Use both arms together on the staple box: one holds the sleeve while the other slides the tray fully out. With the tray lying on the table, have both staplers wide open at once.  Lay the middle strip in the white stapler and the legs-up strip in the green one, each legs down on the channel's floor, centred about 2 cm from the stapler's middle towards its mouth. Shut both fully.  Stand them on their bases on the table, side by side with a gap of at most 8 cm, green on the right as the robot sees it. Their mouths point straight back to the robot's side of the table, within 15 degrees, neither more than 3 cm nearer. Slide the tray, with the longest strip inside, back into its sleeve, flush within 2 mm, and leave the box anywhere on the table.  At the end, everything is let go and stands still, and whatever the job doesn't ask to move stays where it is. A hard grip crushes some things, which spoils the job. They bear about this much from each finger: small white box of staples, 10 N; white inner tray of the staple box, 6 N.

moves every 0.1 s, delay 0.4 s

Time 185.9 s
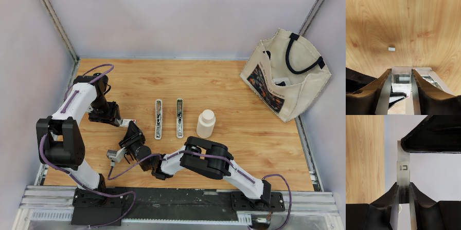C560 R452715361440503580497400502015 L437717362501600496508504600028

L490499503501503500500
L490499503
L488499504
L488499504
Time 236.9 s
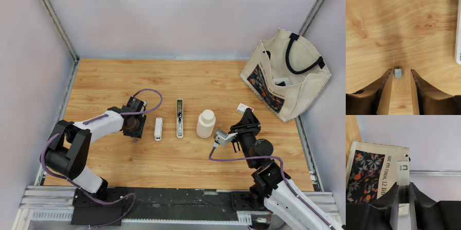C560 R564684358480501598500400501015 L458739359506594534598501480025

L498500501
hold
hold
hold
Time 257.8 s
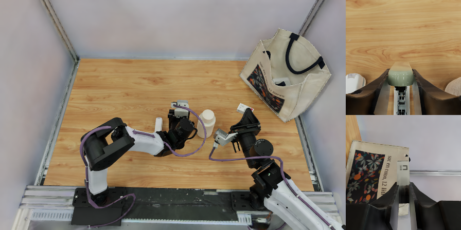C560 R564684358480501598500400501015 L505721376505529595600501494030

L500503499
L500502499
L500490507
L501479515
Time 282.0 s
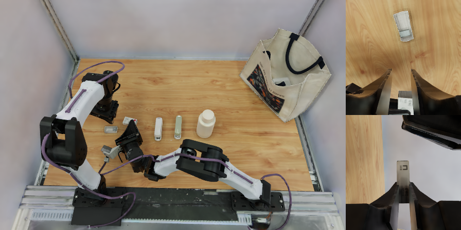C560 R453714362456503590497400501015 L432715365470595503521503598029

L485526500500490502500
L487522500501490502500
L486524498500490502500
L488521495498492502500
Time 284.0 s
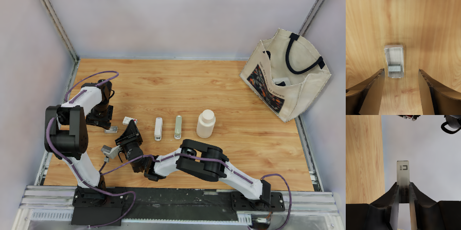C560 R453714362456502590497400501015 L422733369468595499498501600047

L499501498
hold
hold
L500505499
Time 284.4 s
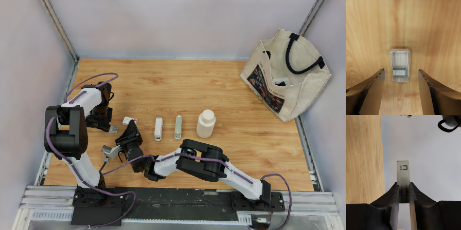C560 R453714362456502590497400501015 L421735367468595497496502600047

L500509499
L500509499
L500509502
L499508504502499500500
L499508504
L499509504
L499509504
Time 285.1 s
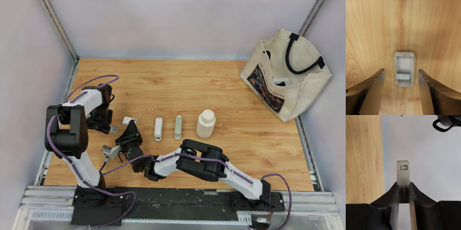C560 R453714362456502590497400501015 L421737365467594494496505600047

L499509505
L500507504
L500504505
L500501505
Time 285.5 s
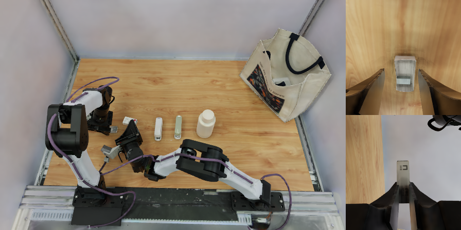C560 R453714362456502590497400501015 L421740365467594494496505600047

L500500505
L500500504
L500500503
L500500503
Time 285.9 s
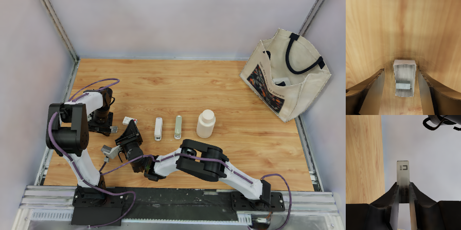C560 R453714362456502590497400501015 L421742365467594495495504600047

hold
L500499501501500500485
L500499501500500500485
L500499500500500500489
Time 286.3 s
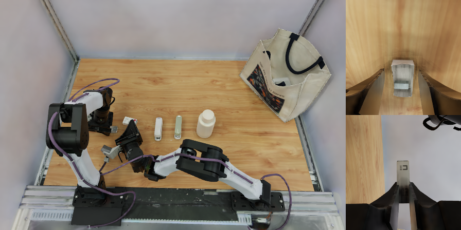C560 R453714362456502590497400501015 L421742366467594495495503600047

hold
hold
hold
L500499500500500500493
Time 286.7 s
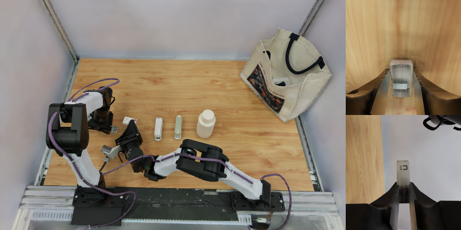C560 R453714362456502590497400501015 L421742366467594496495503600033

L500499500500500500493
L500499500500500500495
hold
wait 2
L501491500
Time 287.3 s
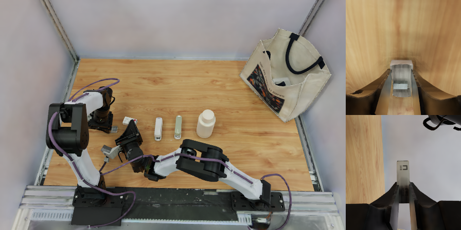C560 R453714362456502590497400501015 L421742366467594496495503600027

L501482500
L502472501500503500500
L503462505502505499500
L506453508503510499500
L508448507503514498500
L511447505501518498500
L512448502500520498500
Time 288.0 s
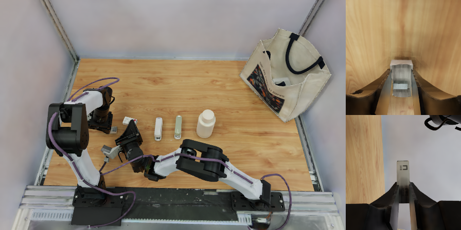C560 R453714362456502590497400501015 L421738366467594494496505600027

L519456499499518498500
L525463496499517497500
L526475494499512497500
L522483494500508497500
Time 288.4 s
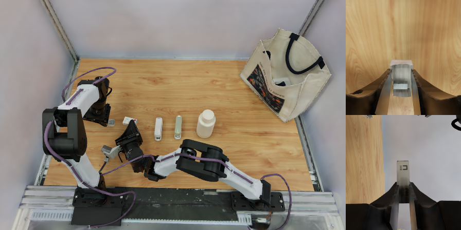C560 R453714362456502590497400501015 L421725369467594500506502600027

L519488495501505497500
L517489498502503497500
L518489499503502497500
L517489500503501497500
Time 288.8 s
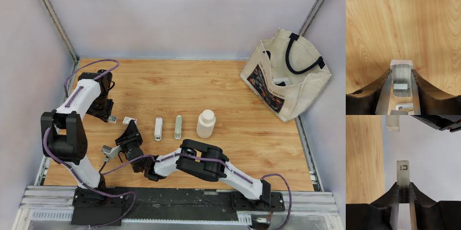C560 R453714362456502590497400501015 L426718368467594501518505598027

L514489501504501497500
L511489503504501497500
L509489504504501497500
L509489504504501497500
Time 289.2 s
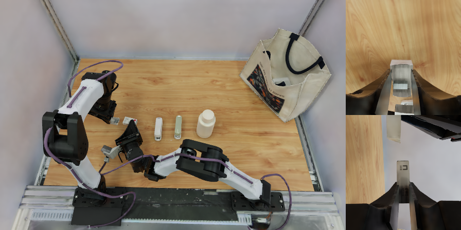C560 R453714362456502590497400501015 L429718366467594500520507598027

L509489504504501497500
L509489504505501497500
L508490504504501497500
L506493502503500497500
L504497502
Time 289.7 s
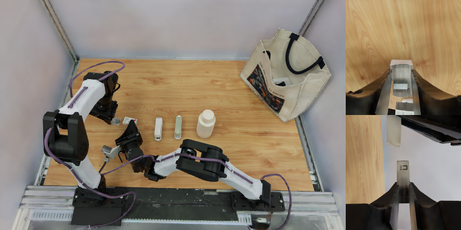C560 R453714362456502590497400501015 L429718366467594500520507598027

L502502500
L501502499
L500502500
L499502500
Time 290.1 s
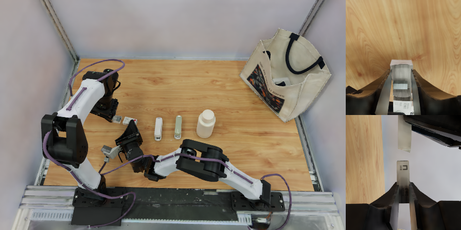C560 R453714362456502590497400501015 L431715367469595504521503598027

L499502500
L499502500
L499502500
L499502500
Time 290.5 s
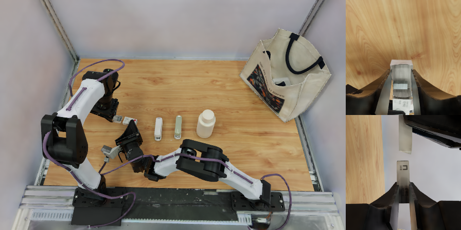C560 R453714362456502590497400501015 L432715367470595504521502598027

L499502500
L499502500
L499502500
L499502500
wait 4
L503502499500502500500
L506502499500503500500
L507501499500503500500
L509501498499504500500
L510501497499504500500
L508501498499504500500
L509501498500504500500
L509501499500504500500
L509501499500504500500
L506501498
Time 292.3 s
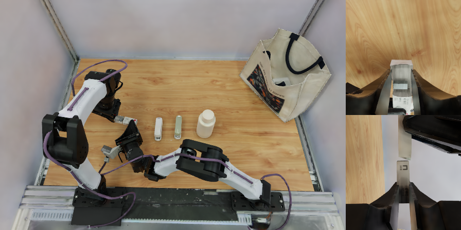C560 R453714362456502590497400501015 L434715367470595505524502597027

L504501499
L502501499
L502501499
L502501499
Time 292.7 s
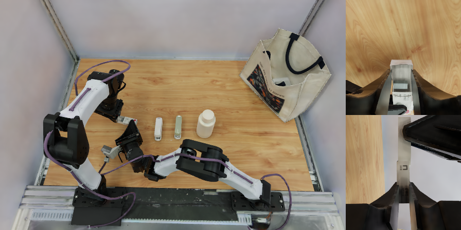C560 R453714362456502590497400501015 L436715367470595506526502596027

L502501499
L502501498
L502501498
L501501498
L500501498
L500501498
L500501498
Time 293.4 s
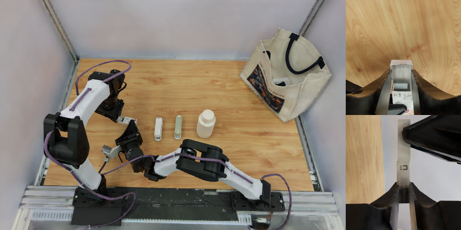C560 R453714362456502590498400501015 L437715367470595506527502596027

hold
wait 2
L500500500
L500500501
L501500502
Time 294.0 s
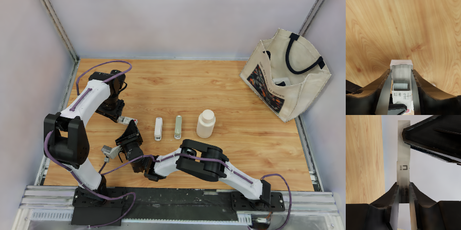C560 R453714362456503590497400501015 L437715367470595507528502596027

L501500503
L503500503
L504500502
L505500502
L507499502
L508499500
L509499499
L509499497
L509499496
L509500496
L509500496499499498500
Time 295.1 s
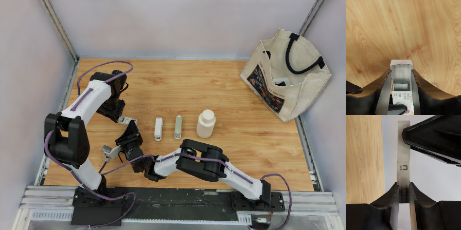C560 R453714362456503590497400501015 L437715367468594507529502596027

L508500496498498497500
L508500496498498497500
L507500496498498497500
L507500496498499497500
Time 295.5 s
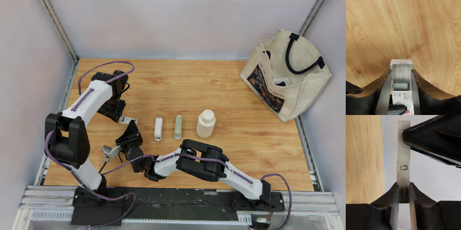C560 R453714362457503590497400501015 L438715367467594508529502596027

L507500496498499497500
L507500496498500497500
L500500500500500500500
hold
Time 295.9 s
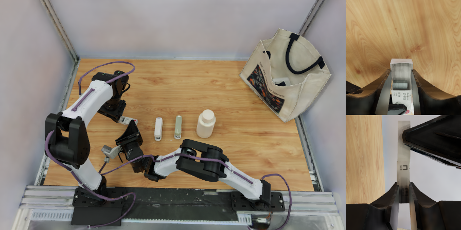C560 R453714362457503590497400501015 L438715367467594508528502596027

hold
hold
L499500501
L498500502
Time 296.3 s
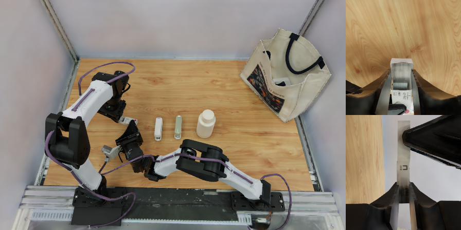C560 R453714362456503590497400501015 L438715367467594507527502596027

L497500503
L496499504
L495499505
L494499506
L496498505
L498498505
L500497505
L502497504
L503497503
L504497501
L505497500
L505497498
L505497499
L504497499
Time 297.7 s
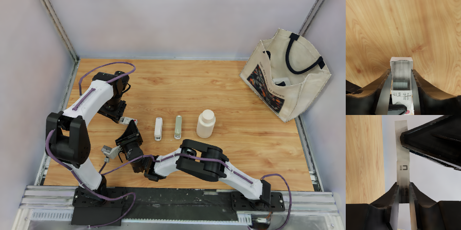C560 R453714362456503590497400501015 L438716366467594507528503596027

L503497499
L503497500
L503497500
L502497500
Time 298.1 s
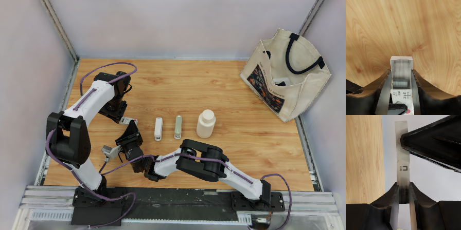C560 R453714362456503590497400501015 L439716366466594507528503596027

L502497500
L502497501
L498497501501499498500
L495497502501498498500
L492497502501497498500
L489498503501496498500
L486498503501496498500
L483497504501496499500
L484497504
L483497505
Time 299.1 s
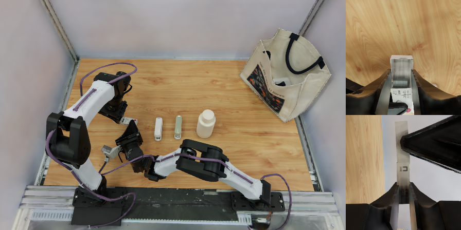C560 R453714362456502590497400501015 L439715366467594506527503596027

L481497506502498502500
L481497506502498502500
R502500501 L479497507502497503500
R502500501 L477496507502497504500
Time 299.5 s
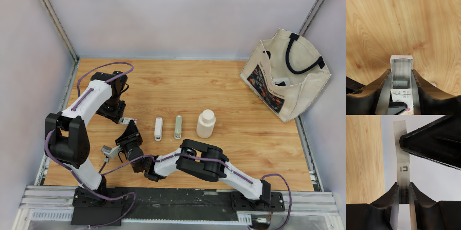C560 R452714362455502589498400501015 L438716365471596504524503597027

R502500501 L476496507503498505500
R503500501 L477496508503498506500
R503500501 L478496508503499507500
R503500501 L478496508503499507500
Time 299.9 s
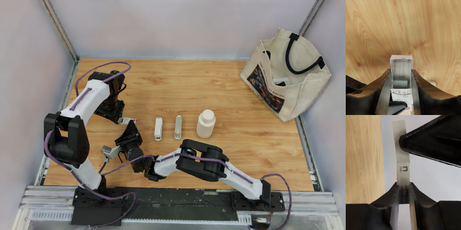C560 R452714362454502589498400501015 L438716365475597502523504597027

R503500501 L478496508503499507500
R502500501 L478496508503499507500
R502500501 L480496508504499507500
R502500501 L485496508504500507500
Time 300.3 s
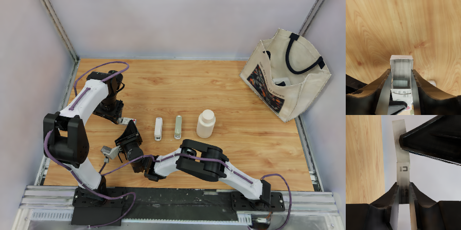C560 R452714362454502589498400501015 L438716365476597501522504597027

L490496507504500505500
L494497506503500504500
L497498505502499502500
L499499504
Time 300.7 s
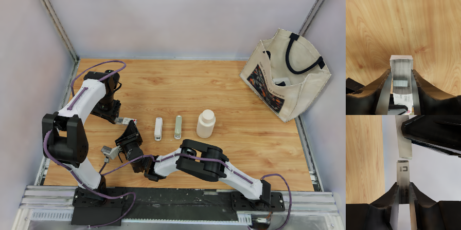C560 R452714362455503589497400501015 L434716365474597501521505598027

L500499503
hold
hold
hold
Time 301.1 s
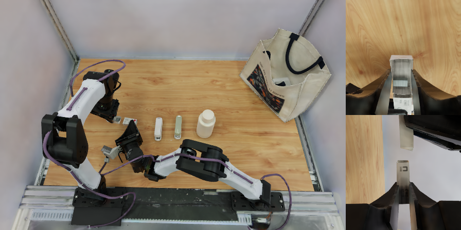C560 R452714362456503590497400501015 L432715366470595503522503598027

hold
L504502498500497502500
L506502497501495504500
L509502496501494505500
L507502495500495505500
L505503494499497504500
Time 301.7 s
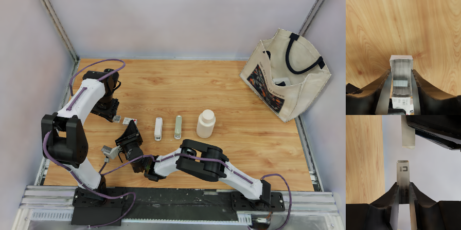C560 R452714362456503590497400501015 L432714367470595504521503598027

L501503494498497503500
L500503495498499502500
L501503494497500502500
L501503494497500501500
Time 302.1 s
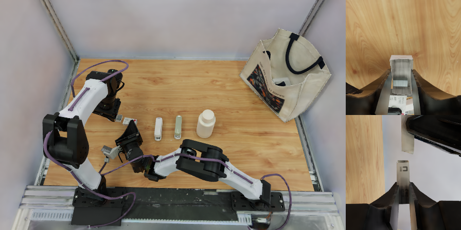C560 R452714362456503590497400501015 L434714367466594505516500599027

L501503494497500501500
L501503496
L500503497
L500503498
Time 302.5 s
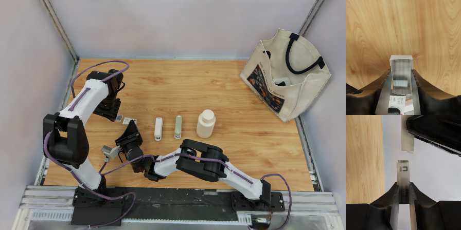C560 R452714362456503590497400501015 L433714367465594505515500599027

L500503499
L500502499
hold
hold
